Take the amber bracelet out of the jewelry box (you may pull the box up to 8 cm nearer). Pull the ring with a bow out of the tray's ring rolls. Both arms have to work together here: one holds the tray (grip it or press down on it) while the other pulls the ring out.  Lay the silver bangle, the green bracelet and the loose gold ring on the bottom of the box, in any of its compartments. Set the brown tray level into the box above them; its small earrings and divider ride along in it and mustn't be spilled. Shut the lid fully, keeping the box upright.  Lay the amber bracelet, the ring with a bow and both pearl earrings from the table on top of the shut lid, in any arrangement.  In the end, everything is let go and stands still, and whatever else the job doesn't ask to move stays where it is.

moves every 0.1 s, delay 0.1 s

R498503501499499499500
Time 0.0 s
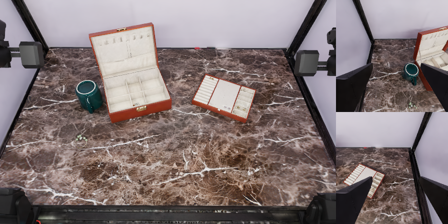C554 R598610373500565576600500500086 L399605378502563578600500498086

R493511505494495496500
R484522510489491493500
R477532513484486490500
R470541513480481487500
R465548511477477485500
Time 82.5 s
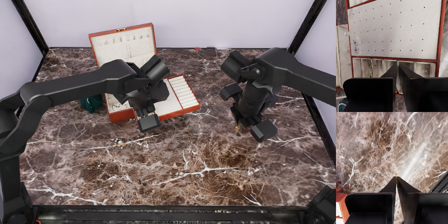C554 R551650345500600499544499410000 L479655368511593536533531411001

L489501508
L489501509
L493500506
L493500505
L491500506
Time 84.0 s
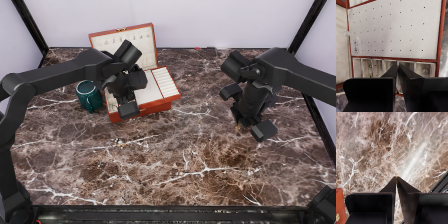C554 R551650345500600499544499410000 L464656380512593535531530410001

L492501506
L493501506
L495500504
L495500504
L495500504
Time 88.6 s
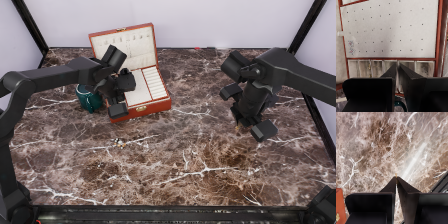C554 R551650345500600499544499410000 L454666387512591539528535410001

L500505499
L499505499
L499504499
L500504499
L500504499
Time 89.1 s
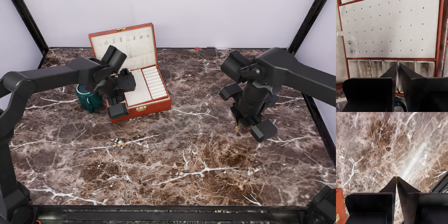C554 R551650345500600499544499410000 L454666388512591539528535411001

L500504499
L500504499
L500504499
L500504499
L500504499
L500503499
L500504499
L500504499
L500504499
L500504499
L500499499
L500494499500501501499
L500492499
L500489500
L500492501
L500497500
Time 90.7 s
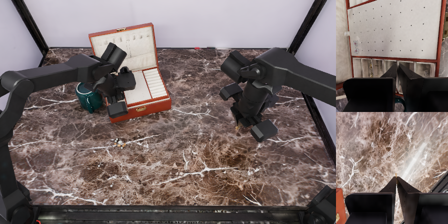C554 R551650345500600499544499410000 L454663387512592538527534410001

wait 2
L500502500
L500504500
L500505500
L499504500
L500504500
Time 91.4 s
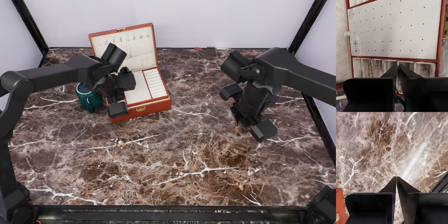C554 R551650345500600499544499410000 L454664387512592538527534410001

L500504500
L500505500
L500505501
L500504500
L500504500
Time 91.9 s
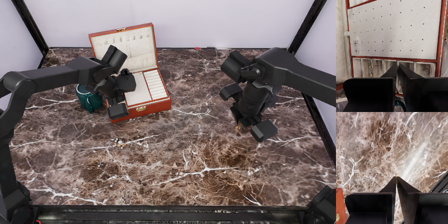C554 R551650345500600499544499410000 L454666387512592538527534410001

L500505500
L500504500
L500502500
hold
hold
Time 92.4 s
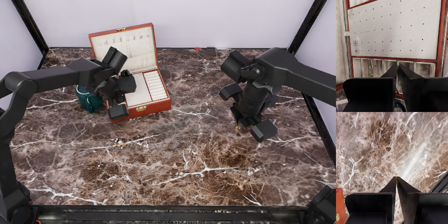C554 R551650345500600499544499410000 L454667387512592538527534410001

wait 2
L500500499499501500514
L500500499499501500513
L499494498500500500511
L499489494
L498487494
L497487494
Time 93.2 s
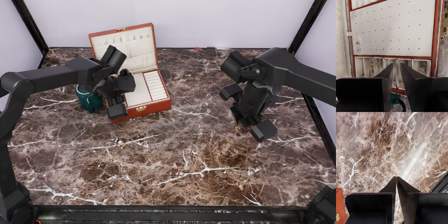C554 R551650345500600499544499410000 L454664386512592538527534410013

L497487494
L498487494
L499487493
L499487491
L498487491
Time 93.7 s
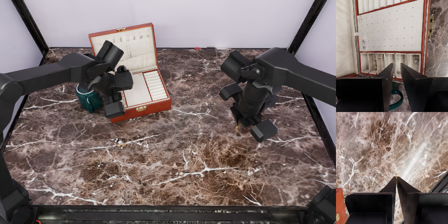C554 R551650345500600500544499410000 L453658382512592538527534410013

L498490492
L498491491499500501540
L498489491499500500540
L498487491500500500540
L498489492500500500533
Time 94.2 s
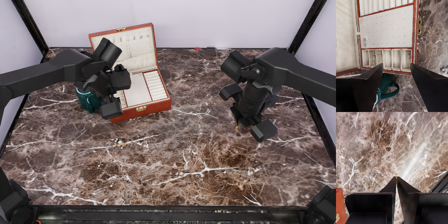C554 R551650345500600500544499410000 L452653378512592538526534410055

L499494495500500500520
L499499498500500500505
hold
hold
hold
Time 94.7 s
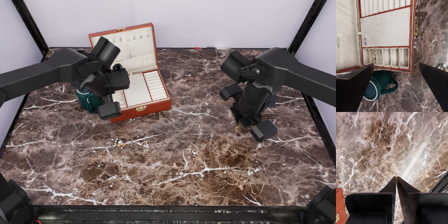C554 R551650345500600500544499410000 L452651377512592538526534410081

hold
L499498503500498498500
L498495512502493492500
L496490523504486484500
L494486533505480476500
L489479540506477470500
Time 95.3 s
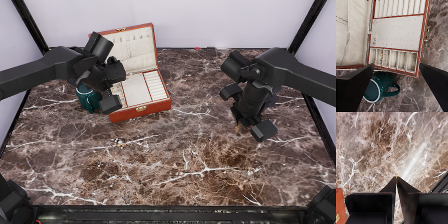C554 R551650345500600499544499410000 L451648385522587545548530418081

L483473545508476467500
L477467545509477465500
L471462543509479465500
L468461536508482467500
L468462529508486471500
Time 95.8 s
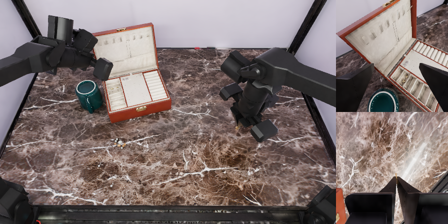C554 R551650345500600499544499410000 L439631408543559569586498448081

L471467521508490476500
L477474514506493482500
L486484507504496489500
L495494502501499496500
hold
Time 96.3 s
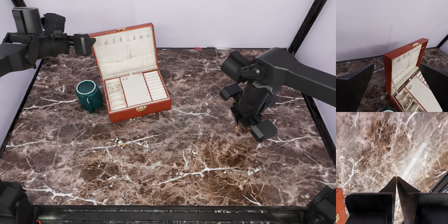C554 R551650345500600499544499410000 L430621415547541578588478458081

hold
hold
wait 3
L503502505
L506505510
L508506512500501500500
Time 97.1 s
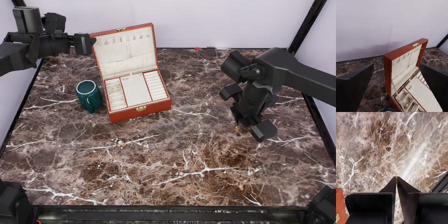C554 R551650345500600499544499410000 L431621416548541578588478457081

L508506511
L507505511501502500500
L506504510
L507505510
L508505511
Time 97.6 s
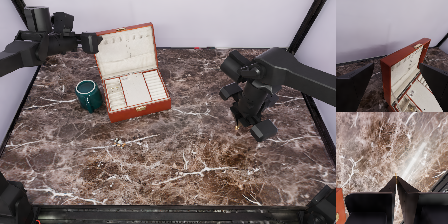C554 R551650345500600499544499410000 L435624422550540577587478456081

L508505511500501500500
L507505511
L507506512500501500500
L507505510
L505500500501502502500
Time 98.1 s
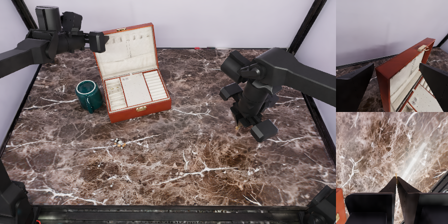C554 R551650345500600499544499410000 L438627427551540576586478454081

L504499490502503504500
L504497485503504505500
L504497485503504504500
L504497488502503503500
L504498488502503504500
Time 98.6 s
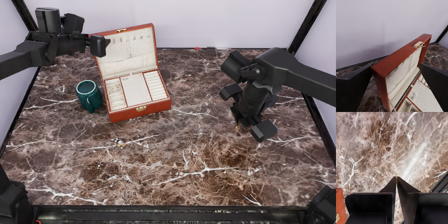C554 R551650345500600499544499410000 L440626422552540575585485449081

L504499486503503505500
L505499485504504505500
L504499485503504505500
L504499485503504505500
L504499487503503504500
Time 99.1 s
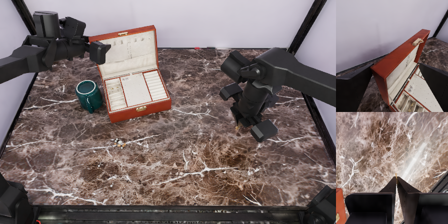C554 R551650345500600499544499410000 L442625414554541574582496443081

L503500487503503504500
L504502486503504505500
L504502485504504506500
L504503485504504505500
L504503485504504505500
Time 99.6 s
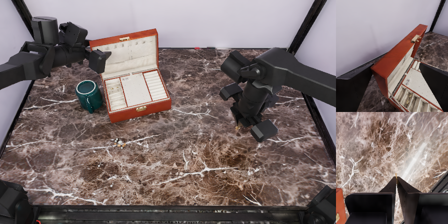C554 R551650345500600499544499410000 L443626407555540573578506438081

L502501490502503504500
L502502491503503504500
L502504488503503505500
L502505486504504506500
L502505485504505506500
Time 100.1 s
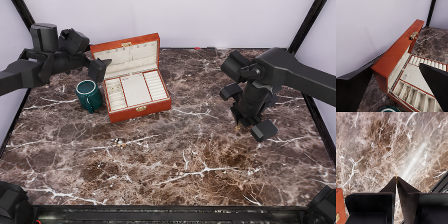C554 R551650345500600499544499410000 L445627401557541572573516433081

L501505488504504505500
L500505488505504506500
L498504488506504508500
L497507487507505510500
L499504491505503506500
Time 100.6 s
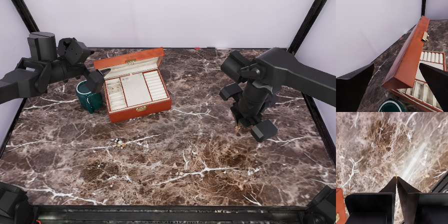C554 R551650345500600499544499410000 L444629396558541571565529430081

L498504491505503506500
L497506489506504508500
L497508488507505510500
L499509489507505509500
L502509490506505508500
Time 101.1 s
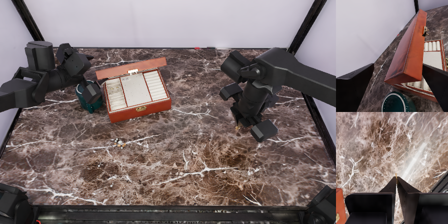C554 R551650345500600499544499410000 L443633390558541571554546430081

L503511490505505507500
L503509491505505506500
L503510491505505506500
L504511492505505506500
L505512492504505506500
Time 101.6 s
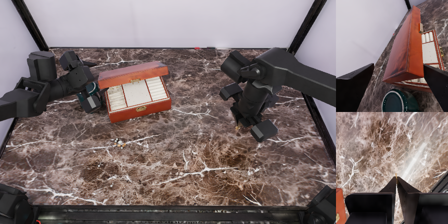C554 R551650345500600499544499410000 L445638385560541569541558430081

L505511492504504505500
L504510493504503504500
L503511495504503505500
L503512495504504505500
L504515495504505506500
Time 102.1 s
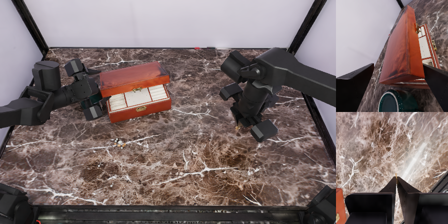C554 R551650345500600499544499410000 L447643382562541567531566432081

L504514495505504505500
L503512495505504505500
L503513495504503505500
L503513496504503504500
L503512496504504504500
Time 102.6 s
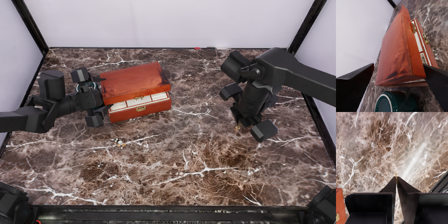C554 R551650345500600499544499410000 L449649380563541566522573435081

L502509497503503503500
L498505495
L494502494500499501500
L493500493
L494501494
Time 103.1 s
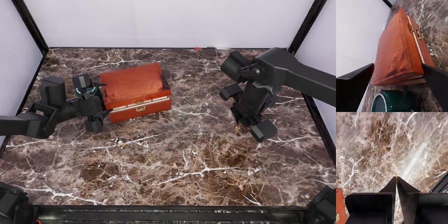C554 R551650345500600499544499410000 L448652377563541566517576437081

L495501495
L495501495500499500500
L496499495
L497500496
L497500496
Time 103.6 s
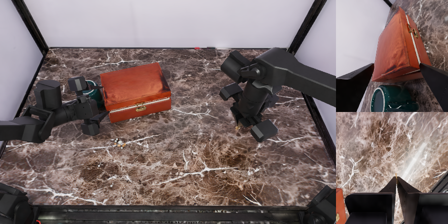C554 R551650345500600499544499410000 L445652375563541567518576437081

L496500497500499500500
L497500497
L498500497
L497500497
L497500497500499500500
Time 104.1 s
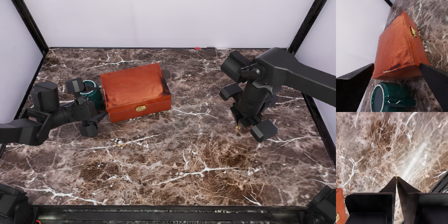C554 R551650345500600500544499410000 L444652373562540567519576438081

L496501496
L496500496
L497500496
L497501496500499500500
L498501497
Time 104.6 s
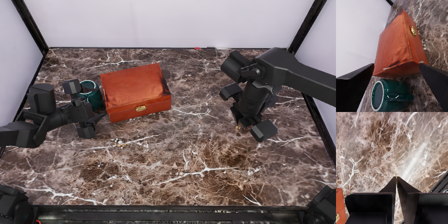C554 R551650345500600500544499410000 L442652372561540568519576438081

L499501498
hold
hold
hold
R497501502501499501500
R490503509503499502500
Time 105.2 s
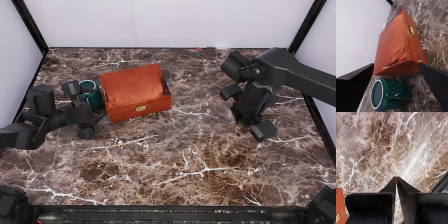C554 R551650345500600500544500410000 L442652371561540569519576438081

R480504518506497505500
R470505526509495507500
R461505533512494510500
R452504538515493512500
R446504540516493512500
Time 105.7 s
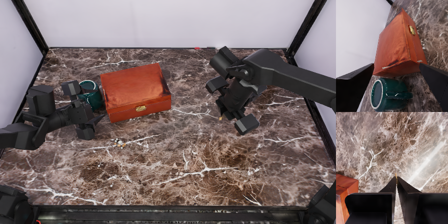C554 R536653360487598517550522416000 L442652371561540569519576438081

R441501541517492513500
R439498539518492514500
R438495537519491515500
R439493533518492515500
R442491528518492514500
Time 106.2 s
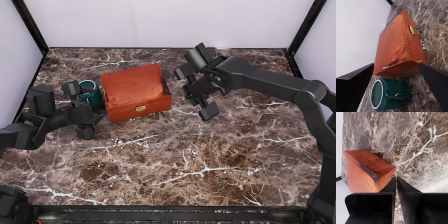C554 R509653378464584540552554433000 L442652371561540569519576438081

R446489523517493514500
R452489518515493512500
R459489514513494511500
R467491509511495509500
R476493506508497507500
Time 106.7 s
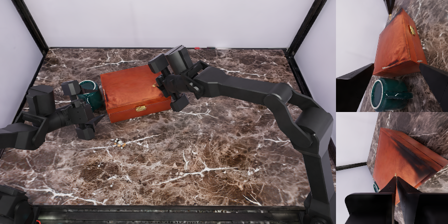C554 R484649389442560555543580458000 L442652371561540569519576438081

R486494504505498504500
R494497501
hold
hold
hold
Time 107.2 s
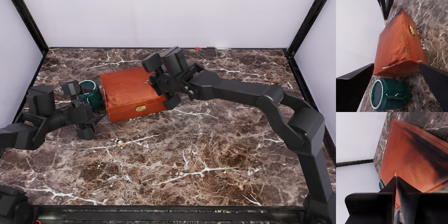C554 R480648390439556556542583463000 L442652371561540569519576438081

hold
R500506500
R500511500
R500513500
R500511500
R500509500
R500508500
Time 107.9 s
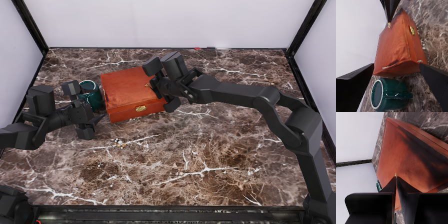C554 R480653390439556556542583463000 L442652371561540569519576438081

R500505500
hold
R500500500500500500514
R500500500500500500512
R500500500500500500510
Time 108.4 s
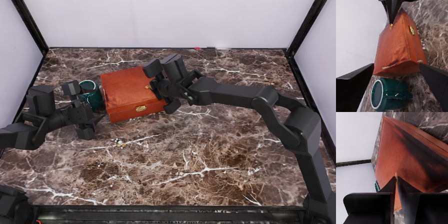C554 R480654390439556556542583463015 L442652371561540569519576438081

hold
hold
hold
hold
R502499498
R504498497
